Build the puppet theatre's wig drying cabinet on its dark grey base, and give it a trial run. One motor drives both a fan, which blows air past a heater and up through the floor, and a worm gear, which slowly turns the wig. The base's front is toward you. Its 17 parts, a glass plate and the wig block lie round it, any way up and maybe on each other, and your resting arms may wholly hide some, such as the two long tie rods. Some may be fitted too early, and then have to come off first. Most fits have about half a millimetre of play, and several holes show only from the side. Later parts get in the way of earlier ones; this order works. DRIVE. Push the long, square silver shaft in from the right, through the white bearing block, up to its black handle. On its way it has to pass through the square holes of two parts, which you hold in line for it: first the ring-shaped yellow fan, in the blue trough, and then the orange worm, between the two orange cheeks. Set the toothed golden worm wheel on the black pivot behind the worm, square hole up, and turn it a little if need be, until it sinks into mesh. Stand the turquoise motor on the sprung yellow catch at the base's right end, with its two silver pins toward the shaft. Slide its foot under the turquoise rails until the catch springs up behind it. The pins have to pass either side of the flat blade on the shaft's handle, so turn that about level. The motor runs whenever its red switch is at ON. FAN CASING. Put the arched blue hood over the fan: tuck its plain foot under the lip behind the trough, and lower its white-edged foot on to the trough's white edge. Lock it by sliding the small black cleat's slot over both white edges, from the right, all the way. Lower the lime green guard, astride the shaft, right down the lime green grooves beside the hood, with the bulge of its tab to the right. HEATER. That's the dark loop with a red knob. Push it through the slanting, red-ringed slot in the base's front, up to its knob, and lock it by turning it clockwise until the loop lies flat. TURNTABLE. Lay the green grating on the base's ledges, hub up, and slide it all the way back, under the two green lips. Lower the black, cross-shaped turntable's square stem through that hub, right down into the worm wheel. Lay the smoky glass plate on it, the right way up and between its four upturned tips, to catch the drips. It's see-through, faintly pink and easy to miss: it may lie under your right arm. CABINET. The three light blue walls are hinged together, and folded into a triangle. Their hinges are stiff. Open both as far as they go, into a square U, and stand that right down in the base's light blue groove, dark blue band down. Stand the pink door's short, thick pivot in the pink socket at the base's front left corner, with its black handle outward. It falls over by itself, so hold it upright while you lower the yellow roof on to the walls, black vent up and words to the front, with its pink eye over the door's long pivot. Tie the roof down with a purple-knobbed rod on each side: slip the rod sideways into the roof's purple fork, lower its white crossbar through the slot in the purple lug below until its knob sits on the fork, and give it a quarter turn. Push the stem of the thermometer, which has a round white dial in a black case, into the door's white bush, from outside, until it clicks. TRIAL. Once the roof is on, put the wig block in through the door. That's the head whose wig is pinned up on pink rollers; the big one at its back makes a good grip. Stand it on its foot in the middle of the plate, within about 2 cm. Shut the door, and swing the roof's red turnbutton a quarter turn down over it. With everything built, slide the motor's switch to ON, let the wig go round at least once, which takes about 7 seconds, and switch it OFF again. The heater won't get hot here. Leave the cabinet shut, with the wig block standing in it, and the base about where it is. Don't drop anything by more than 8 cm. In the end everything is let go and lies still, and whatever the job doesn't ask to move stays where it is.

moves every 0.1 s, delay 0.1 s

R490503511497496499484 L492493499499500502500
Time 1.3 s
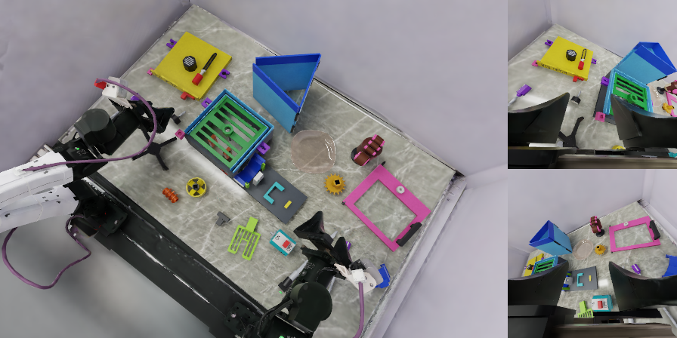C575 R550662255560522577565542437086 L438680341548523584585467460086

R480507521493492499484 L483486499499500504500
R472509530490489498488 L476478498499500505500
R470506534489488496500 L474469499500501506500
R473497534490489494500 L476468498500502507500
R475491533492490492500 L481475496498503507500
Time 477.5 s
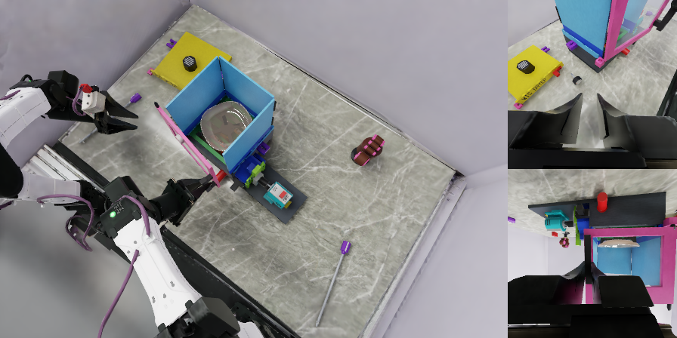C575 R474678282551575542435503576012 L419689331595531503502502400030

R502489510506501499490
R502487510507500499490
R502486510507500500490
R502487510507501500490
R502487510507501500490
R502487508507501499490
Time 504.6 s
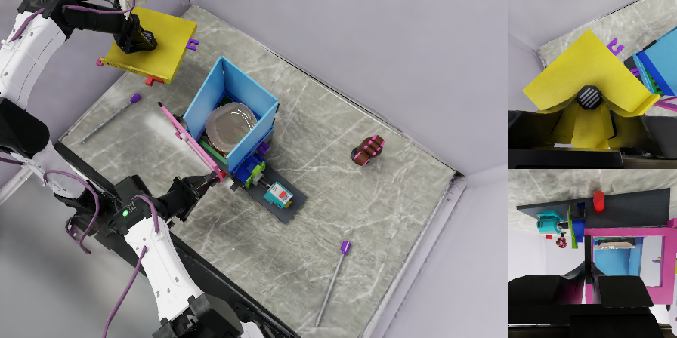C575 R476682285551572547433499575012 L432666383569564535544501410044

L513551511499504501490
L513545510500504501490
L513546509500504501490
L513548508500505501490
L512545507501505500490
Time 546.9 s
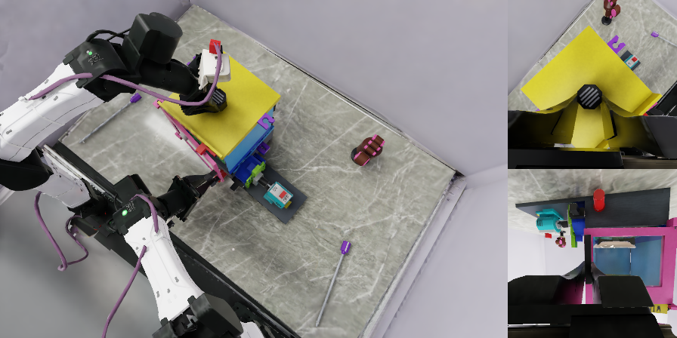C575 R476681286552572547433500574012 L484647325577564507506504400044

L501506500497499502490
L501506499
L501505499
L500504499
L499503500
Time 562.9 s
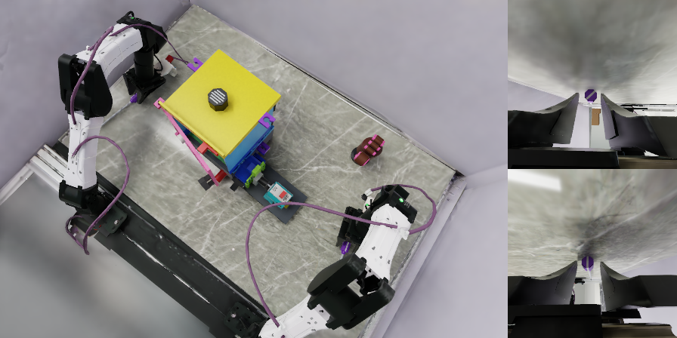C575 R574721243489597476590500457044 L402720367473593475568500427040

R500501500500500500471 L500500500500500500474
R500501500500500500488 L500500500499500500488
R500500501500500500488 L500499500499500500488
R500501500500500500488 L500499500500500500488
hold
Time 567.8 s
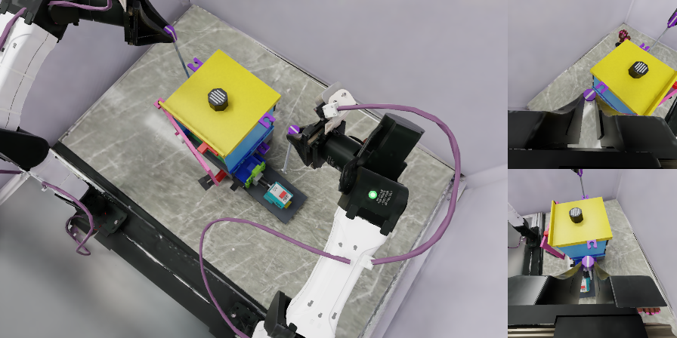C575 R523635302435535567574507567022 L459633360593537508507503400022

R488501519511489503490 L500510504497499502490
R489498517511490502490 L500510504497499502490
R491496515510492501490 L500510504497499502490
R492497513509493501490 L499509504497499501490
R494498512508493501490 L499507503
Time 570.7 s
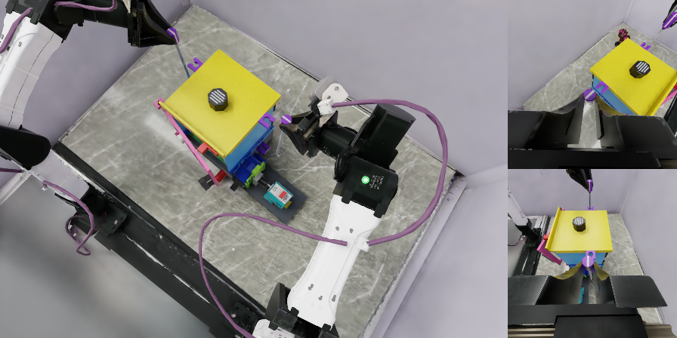C575 R520634307427526563566500575022 L460635360592538507507500400022

R501504500
R501504501
R501503501
R501503501
R497504505 L505501497501500501490
R493505510 L510501493
R489506514 L514502490
R486505518 L517499486501500502490
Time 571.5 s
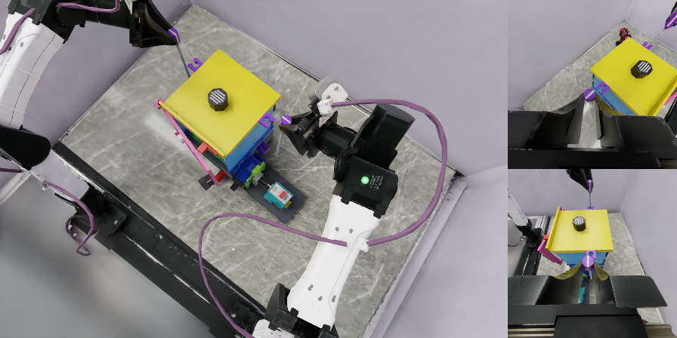C575 R520635307427526563566501575022 L460636361592539508508501400022

R486504518 L514495486
R489504518 L511490488
R492505517 L508490490503499499490
R493507516 L507490491
R495508514 L505491493
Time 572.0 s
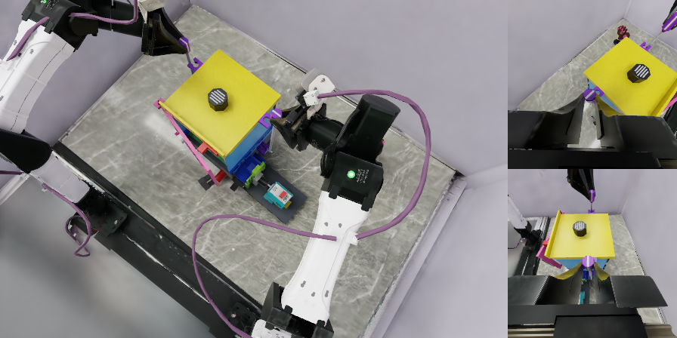C575 R515634311427526563566501575022 L466639356591541506507500400022

R494509514 L505492493
R494509514 L505492492
R495509513 L504492492
R494510514 L505491491
R493511515 L506490491
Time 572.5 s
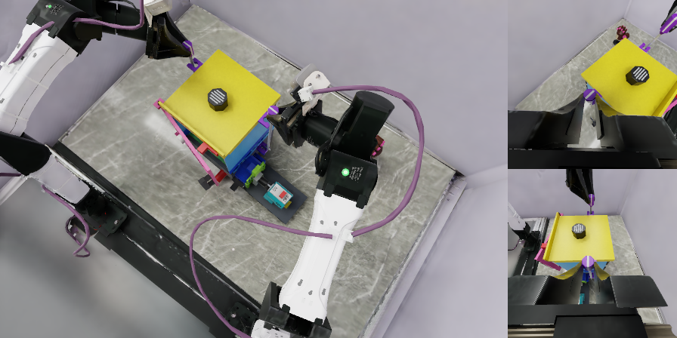C575 R513634313428526564566500575022 L468640355591542507508500400022

R493511514 L505490492
R494511513 L504490493
R495512511 L503490495502500498490
R496512510 L502490496503500498490
R496512510 L501490497503500498490
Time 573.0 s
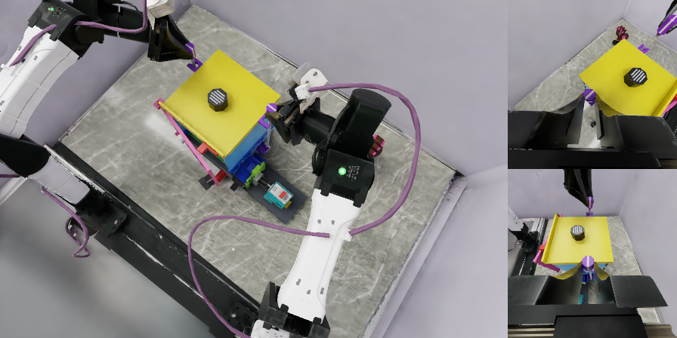C575 R512634314428526565567499575022 L469640353591542507508499400022

R496512510 L501490497503500498490
R496512509 L501490497503500498490
R497510507 L501493498
R500505503 L500497499
R503500501
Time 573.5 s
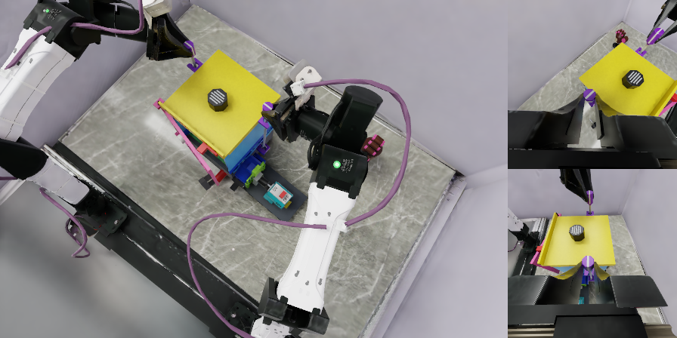C575 R510637316427527563566502575022 L469636353592539508508502400022

R503497500 L500503501
R503498499 L500503501
R503498499 L500503501
R503498499 L500503501
R502498499 L500503501
R501498499 L500503501
R500498499 L500502501
R500498499 L500502501
R500498499 L500502501
R500498499 L500502500
R500498499 L500502500
L500502500
R500498499 L500502500
R499498499 L500502500
L500502500
L500502500
R500499499 L500503500
R500501498 L500505500498500500490
R500502498501500501490 L500506500
R499503498 L500507499
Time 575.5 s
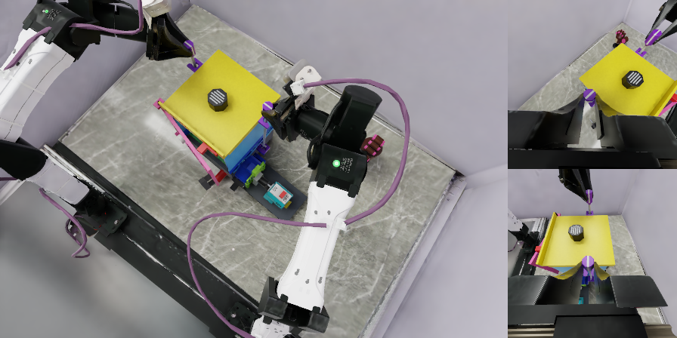C575 R510638317427527563566502575022 L469637353592539508508502400022

R499502498 L500507499498501499490
R499497497503499500490 L500505499
R499496496503500500490
R499497496 L501497500501501497490
R498499496 L501496499501501497490
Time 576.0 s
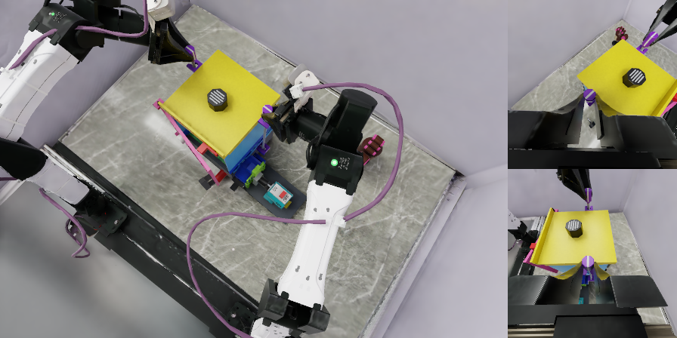C575 R510642317427527563566503576022 L469640352591541507509499400022

R499499497 L501496499501501497490
R499499497 L500496498501502498490
R499499497 L499496497
R499497497 L499496496
R499493497 L499496496
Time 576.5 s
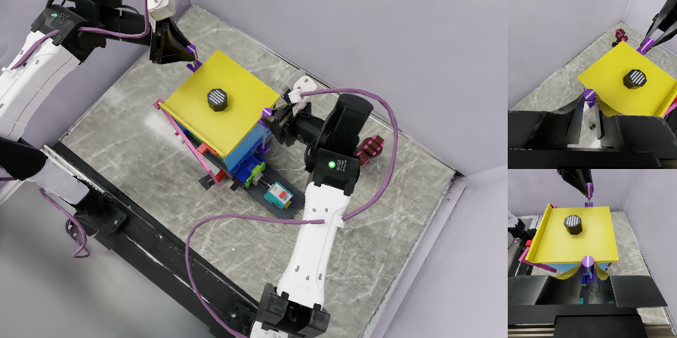C575 R510645317427527563565502576022 L470640353592539507508499400022

R499492497 L499496497
R499492497 L499497498
R499492497 L499497498
R499492497 L499497498
R499492497 L499497499
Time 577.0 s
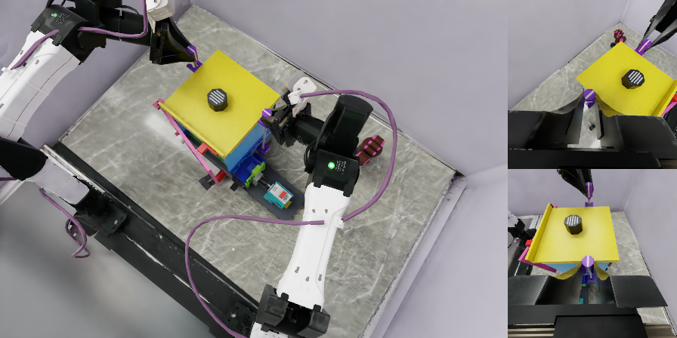C575 R510645317427527563566502576022 L470640352592539506507498400022

R499494498 L499497499
R499496499
hold
hold
hold
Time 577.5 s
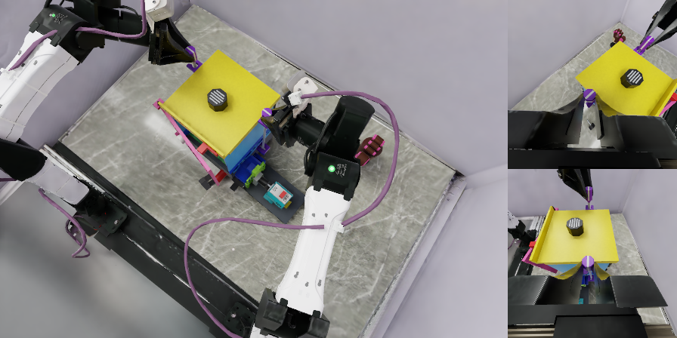C575 R510643316427526564566501575022 L470640351592539506507499400022

L500498501
L500498501
L500498501
L500498501
hold
L500498501
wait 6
R500504501
R501506501 L500500501501500499490
R501508501
R501509502 L500500501502500499490
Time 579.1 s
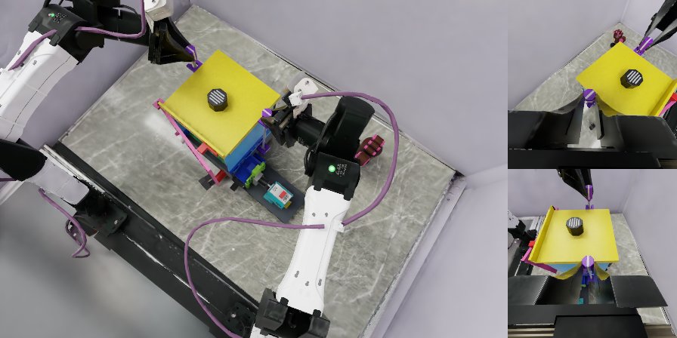C575 R510644316427525563566501575022 L470639352592539506507499400022

R500509502
R500509502
R501507501 L500503501
R501504501 L500505501
R502503501 L500505501
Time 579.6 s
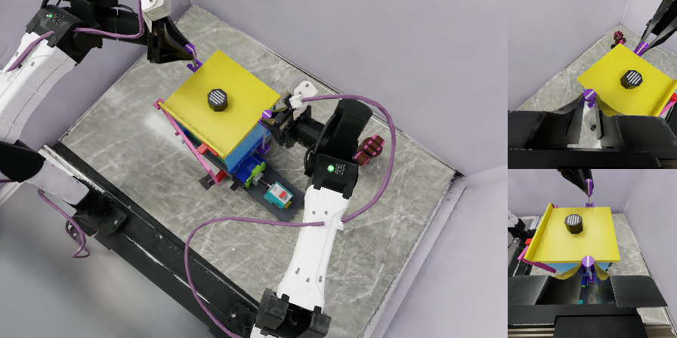C575 R510646316426524563565501576022 L470638352592537507507501400022

R503503500 L500503501
R503503500 L500502501
R503503501
R502503501
R502503501
R502503500
R502503500
R502503501
R502503501
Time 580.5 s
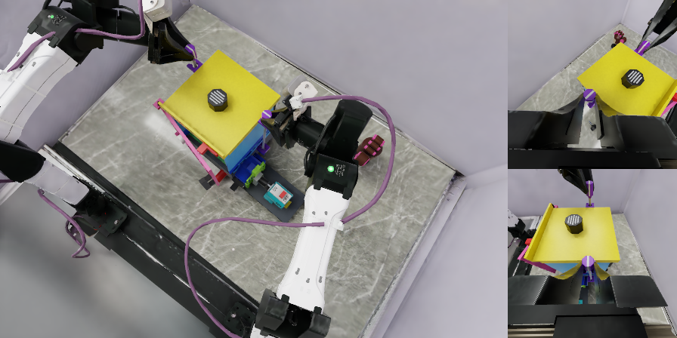C575 R510646316426524563565501576022 L470639352592538507507501400022

R502503501
R502503500
R502502500
R502502500
R501502500
R501502500
R501502500
R502502500
R501502500
R501502500
R500502500
R500502501
R500502501
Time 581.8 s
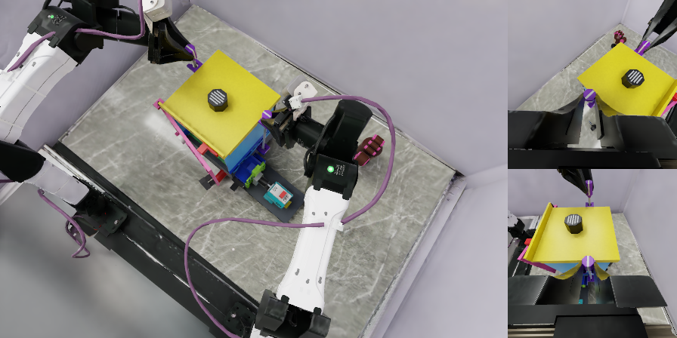C575 R510646316426524563565501576022 L470639352592538507507501400022

R500501500500507500490 L500502500
R500500500500515501490 L500503500
R500499500500522501490 L500504500
R500498504500526502490 L500503500
R497498507501526503490 L500502501
R496497507501526504490 L499503501
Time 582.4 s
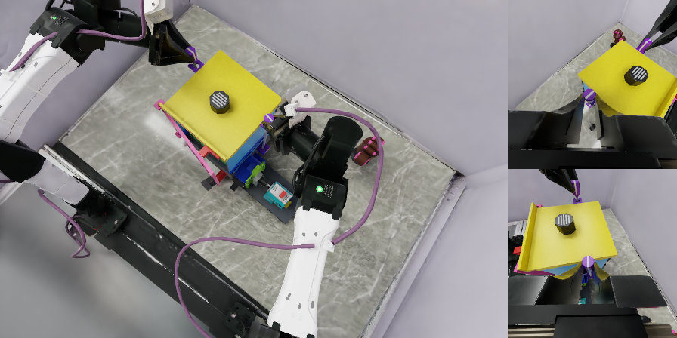C575 R512647314442526577580500560022 L470640351592538505506500400022

R496497507501526503490 L499505501
R496497507502526503490 L500507502
R497498507502526503490 L499508502
R498498506502526503490 L499508501
R498498506502526502490 L499510502
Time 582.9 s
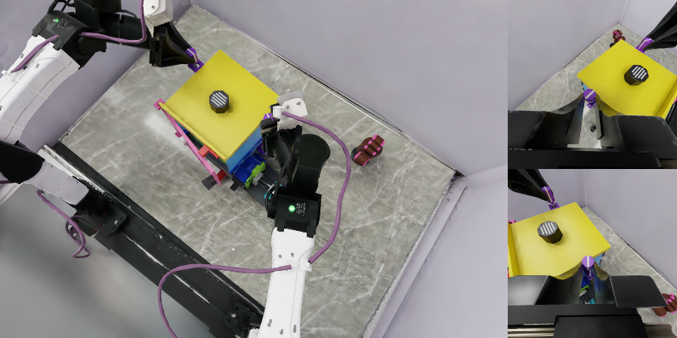C575 R512647315472527592596500529022 L470641351593537505505501400022

R498498506502526502490 L499512503500497502490
R499498505503527502490 L499512503499497502490
R500499504503527502490 L499512504499497503490
R501499503503528503490 L499512505498497503490
R501499503502528503490 L499512505498496504490
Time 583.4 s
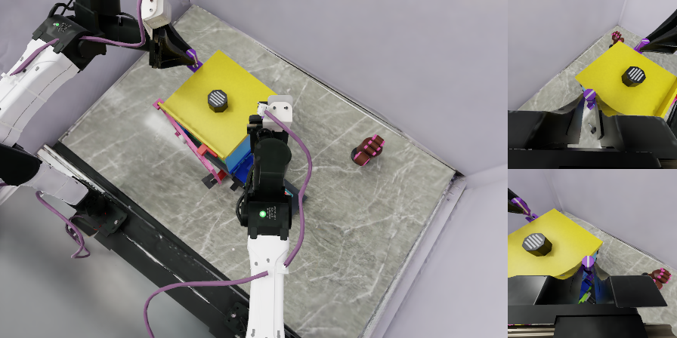C575 R511647316504527596600499496022 L470641350594535504504502400021

R502499503502528503490 L499512505498496504490
R502499503502528503490 L499512505498496504490
R501499504502528502490 L499512505498497504490
R501500505501529502490 L499512504498497503490
R501500504501528502490 L499511504498497503490
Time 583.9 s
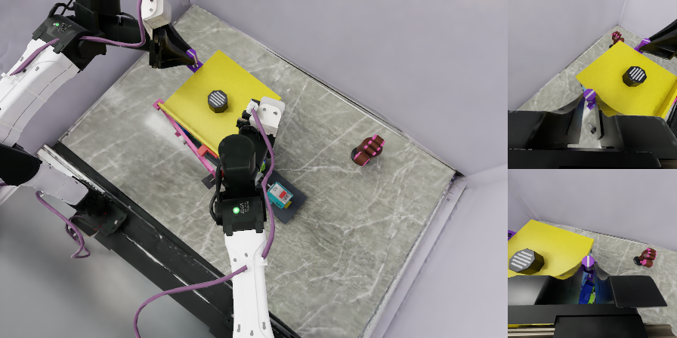C575 R512646315536526590593500463022 L470641351594535505504502400021

R501500503501526502490 L499511504498497503490
R502500502502523502490 L498511503499498503490
R503500502502520502490 L498511503499498503490
R502500502502514502490 L498511503499498503490
R502500502502509502490 L498511502499498503490
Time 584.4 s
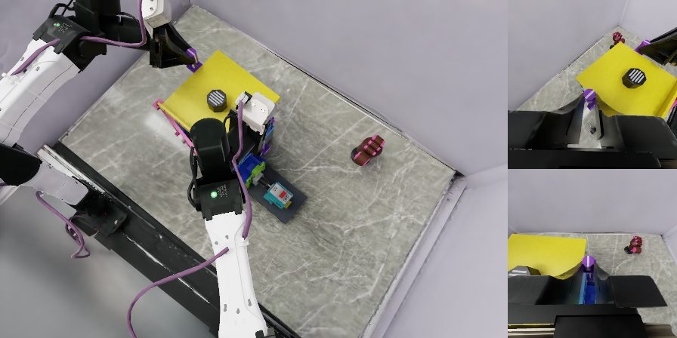C575 R512646316558526577580499440022 L470641351594534505505501400021

R502500502502505502490 L498511502499498504490
R501500503502504501490 L497511502499498504490
R500500504501503501490 L497511503499498504490
R500500504 L497511503499498504490
R500500504 L497511503499498504490
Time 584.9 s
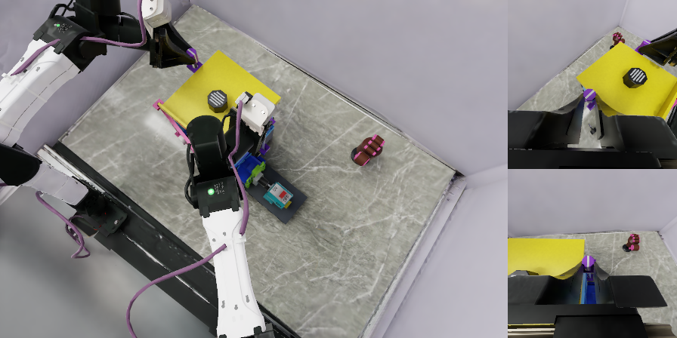C575 R513646316562526574577500436022 L470641351594534506505501400021

R500500503 L497511503499498504490
R499499503 L497511503499498504490
R499499503 L497511503499498504490
R499499503 L497511502499498504490
R499499502 L497511503499498504490
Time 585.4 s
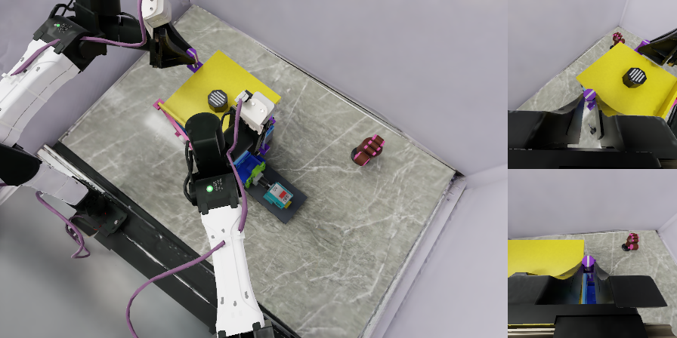C575 R513647316563526573575500434022 L470641351594534506505501400021

R499499502 L497511503499498504490
R499499502 L497511503499498504490
R498499502 L497511502499498504490
R498499502 L497511502499498504490
R498500502 L497511502499498504490
L497511503499498504490
L497511503499498504490
R499499501 L497511503499498504490
R499499501 L497511503499498504490
R498500501 L497511503499498504490
R498499501 L497511502499498504490
L497511502499498504490
L497511502499498504490
L497509502499498503490
L497507502499498502490
L497505502499498501490
L497504501499499500490
L497502500499499499490
L498500500
L498501500
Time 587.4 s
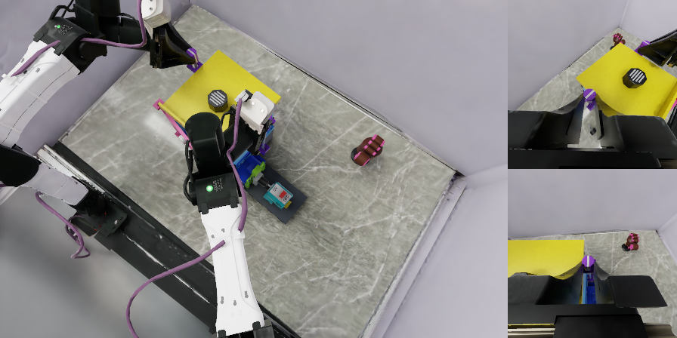C575 R513647316564526573575500434022 L470641351594533506506501400021

L497501500
L497502500500499500490
L498503500
L497503500
L498503500
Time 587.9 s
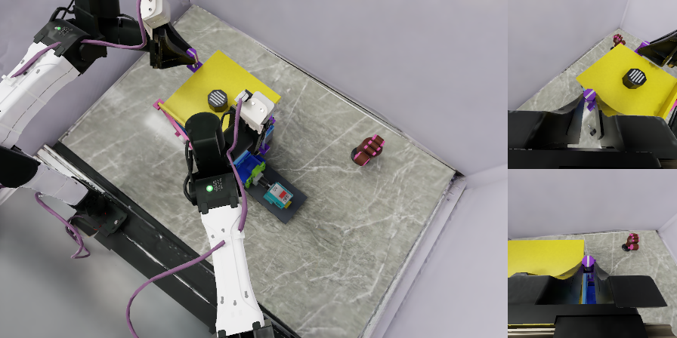C575 R513646316563526573575500434022 L470641351594533507507502400021

L498503500
L497503500
L497503500
L497503500
L497503500
L497503500
R500500500500500500525 L497502500
R500501500500500500525 L498501500
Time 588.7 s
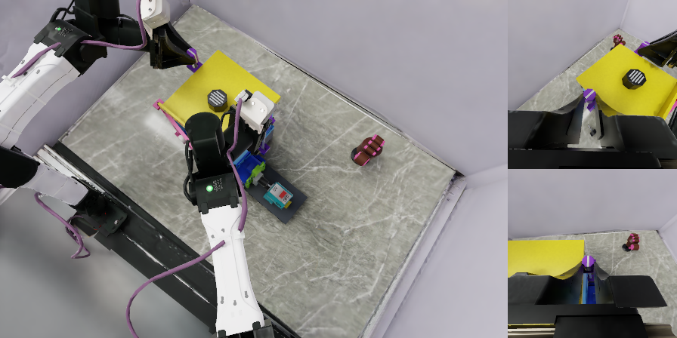C575 R513646316563526573576500435023 L470641351594532507507502400021

R500501500500500500522 L498500500
R501502498 L498499500
R501503498 L498498500500500500490
R501503498 L498497500
R497497491 L498496500
R492491485 L498495500
R488487481 L498496501
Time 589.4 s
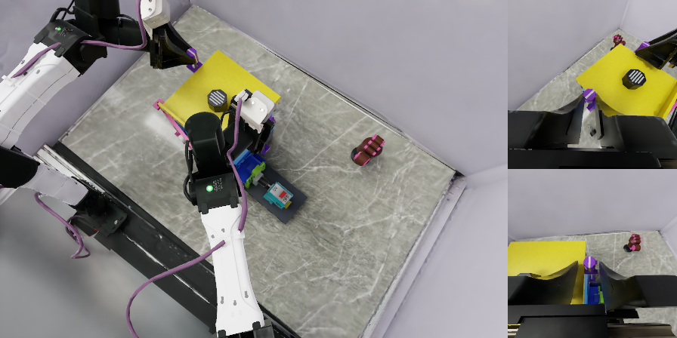C575 R512646317562525574576501435046 L470641351594532507507502400021

R486482477 L498495500
R488477477 L498495500
R494475479502502500500 L498495500
R497474481503503500500 L498495500
R498476483503503500500 L498495500
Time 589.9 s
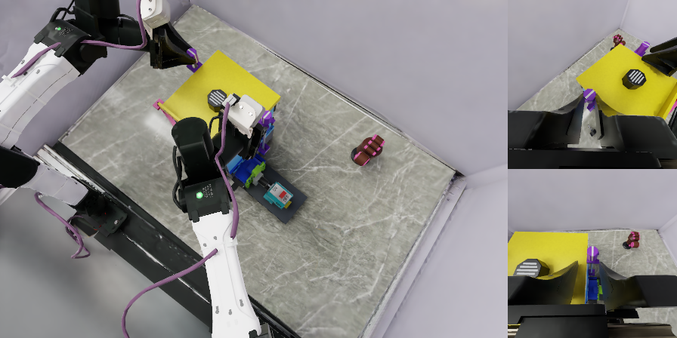C575 R507645313561528574577498437046 L470641351594532507507501400021

R496476484503503500500 L498496500
R495475485503502501500 L498496500
R496473484504502501500 L499496500
R496472484504502501500 L501494498
R498474485504502501500 L501494498
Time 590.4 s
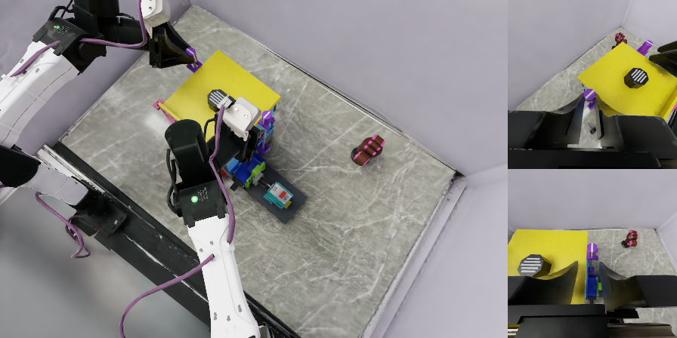C575 R506644311562528574577497437046 L469641352594534508508501400022

R499476487504502501500 L501494498
R500479489504503500500 L501495498
R501479490504503500500 L501495498
R501479491504502500500 L501495498
R500480491504502501500 L501495498
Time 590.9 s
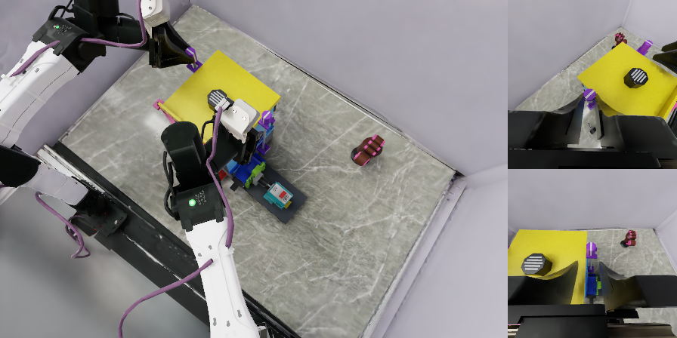C575 R505643309562528573577497436046 L469641352594534508508501400022

R500481492504502501500 L501495498
R501486494503502501500 L502495498
R501494497 L501495498
R501502500 L502495498
R500507501 L501496499
